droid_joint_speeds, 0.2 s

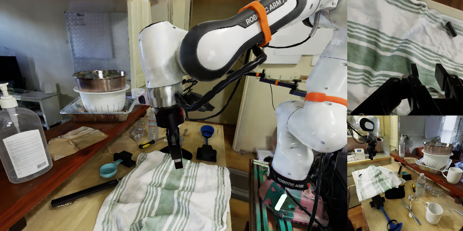R joints 17 -12 17 -133 10 110 2, 338 262 225, -22 -1 -98, -42 90 8, 31. Camera 208 629 519, 35 -86 -38, -92 -39 4

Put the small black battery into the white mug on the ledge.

[0.25, 0.57, 0.34, 0.22, -0.39, -0.10, 0.18, 0.67]
